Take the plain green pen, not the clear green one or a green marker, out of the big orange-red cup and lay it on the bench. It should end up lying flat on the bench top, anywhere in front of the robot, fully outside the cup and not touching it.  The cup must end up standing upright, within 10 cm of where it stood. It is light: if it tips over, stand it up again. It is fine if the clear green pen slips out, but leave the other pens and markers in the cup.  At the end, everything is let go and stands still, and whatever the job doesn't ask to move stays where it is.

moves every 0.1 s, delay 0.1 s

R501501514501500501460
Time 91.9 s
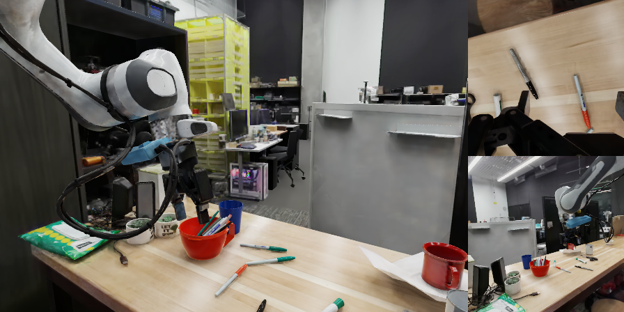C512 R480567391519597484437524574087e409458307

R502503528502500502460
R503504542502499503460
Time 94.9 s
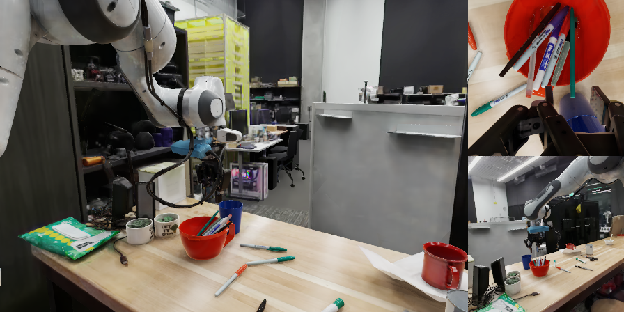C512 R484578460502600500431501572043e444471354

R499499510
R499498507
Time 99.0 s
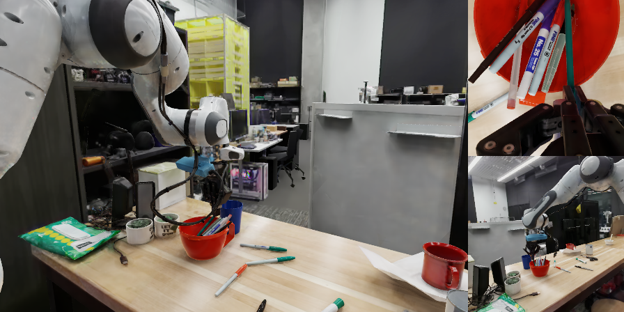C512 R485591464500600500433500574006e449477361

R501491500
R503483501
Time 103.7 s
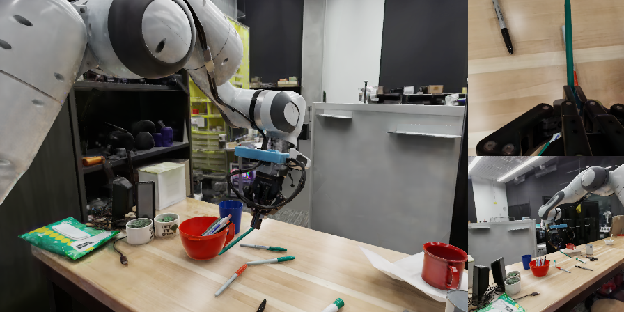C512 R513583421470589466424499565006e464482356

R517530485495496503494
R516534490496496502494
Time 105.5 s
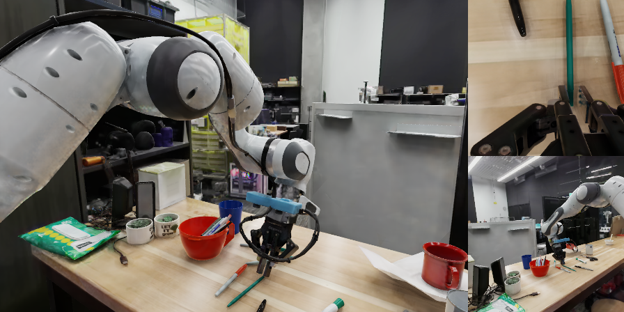C512 R517610415467585459422499562021e472495361

R503503501
R501501501
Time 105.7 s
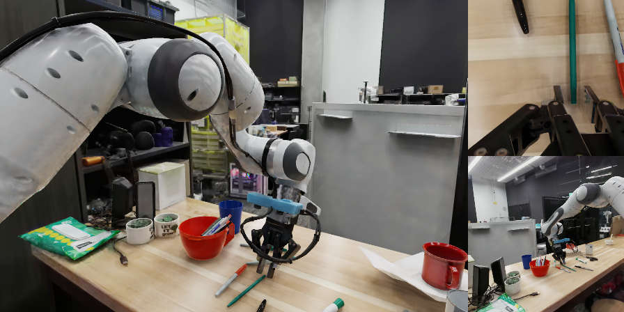C512 R518610415467585459421500562026e472495362

hold
hold
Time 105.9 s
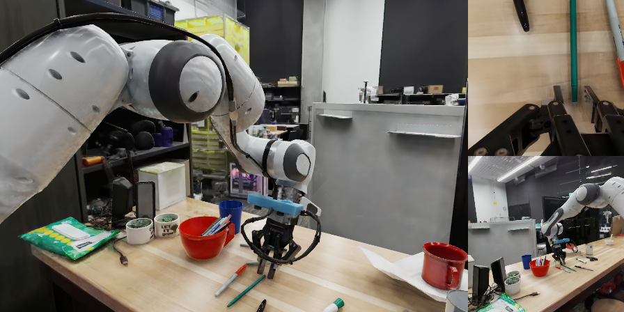C512 R518611415468585459421500562026e473496362

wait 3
R500487500
R501476501
R502452502500500500540
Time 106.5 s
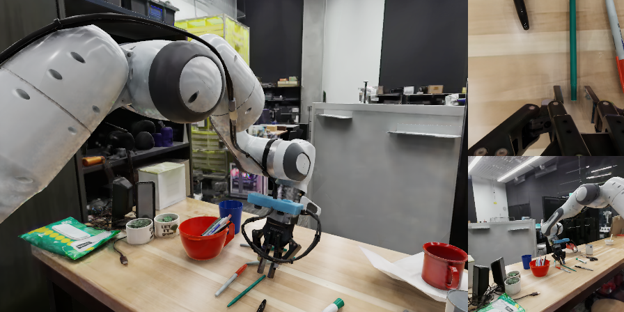C512 R519610416468586460421500562026e473496362

R501432502499500500540
R500427502499500500540
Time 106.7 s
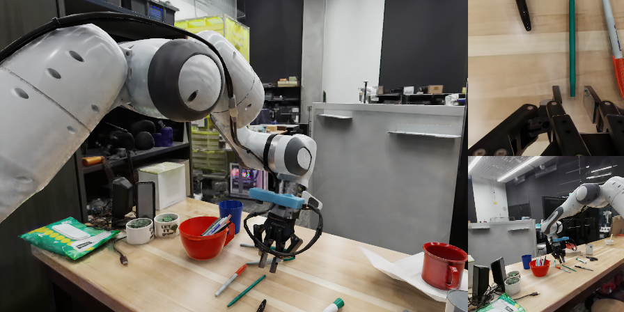C512 R520605417468586459421500561034e472494361

R498430502500500501540
R496453500500500501539
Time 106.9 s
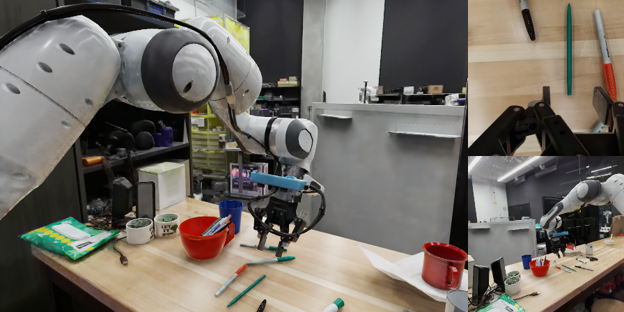C512 R521595417469586459421501561053e470492360

R494475499500501502530
R493492498500501502520
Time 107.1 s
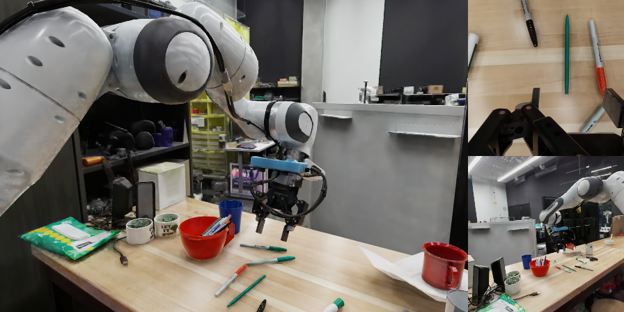C512 R522587418470586459421501561072e469489360

R492499498500501503511
R492500498500501503500
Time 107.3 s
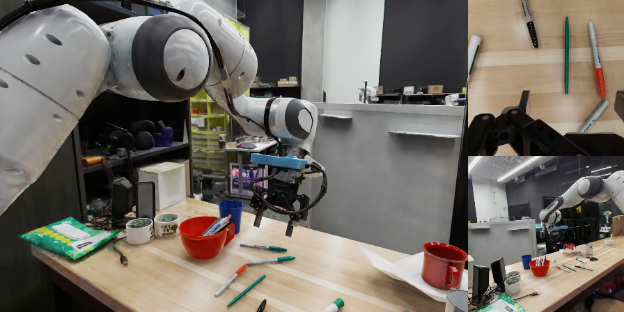C512 R522586418471586459421502561087e468489359

R492500498500501503500
R493500498
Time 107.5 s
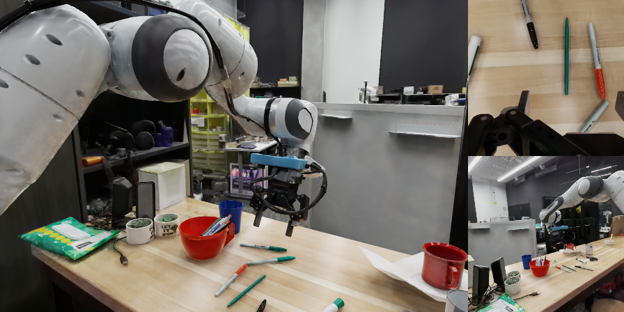C512 R521586418470586459421501561087e468489359

R495500499
R497500499
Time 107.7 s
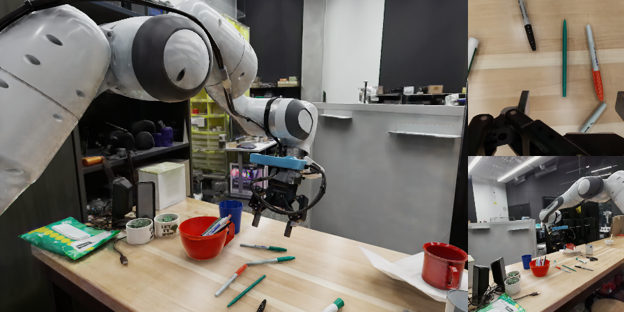C512 R520586418469586459421500561087e468489359

R498499499
hold
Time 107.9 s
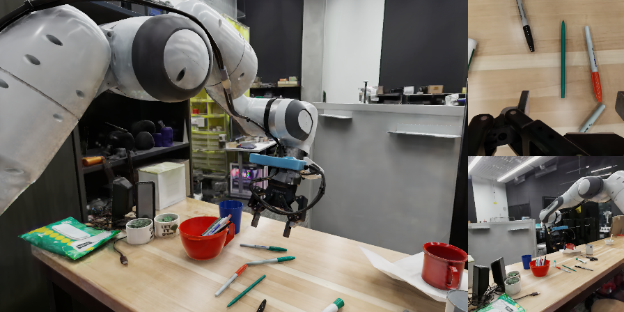C512 R520586418468586459421500561087e469489359

hold
hold
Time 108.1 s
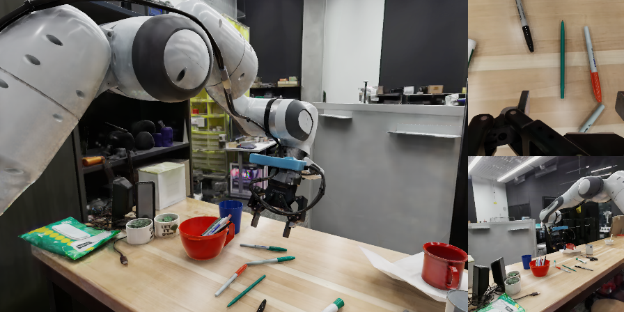C512 R520586417468586459421500561087e469489359

hold
hold
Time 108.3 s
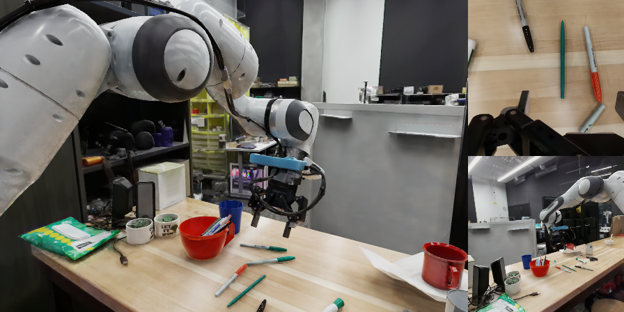C512 R520586417468586459421499561087e469489359

hold
hold
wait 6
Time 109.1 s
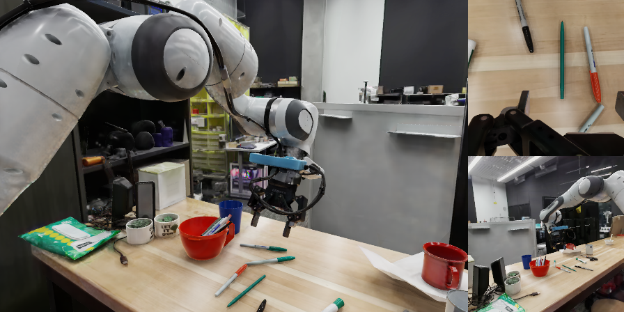C512 R520586417468586460421499561087e469488359

hold
hold
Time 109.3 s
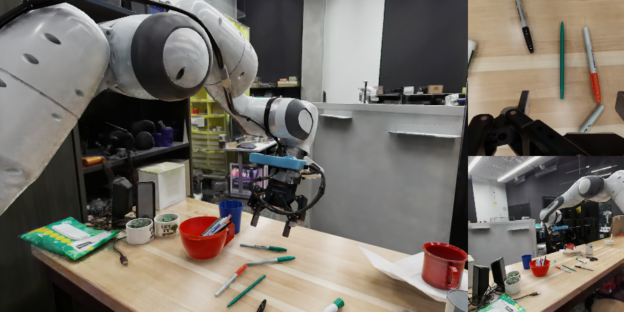C512 R520585417468586459421499561087e469488359

hold
hold
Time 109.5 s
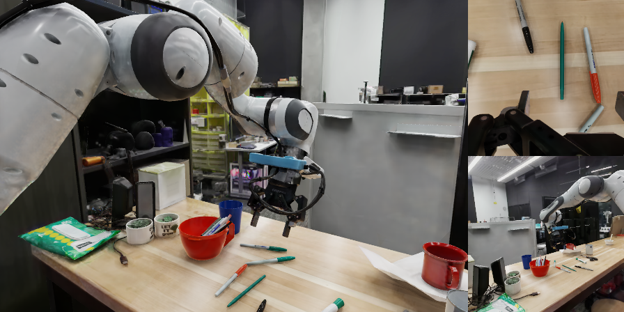C512 R520585417468586459421499561087e469488359

done
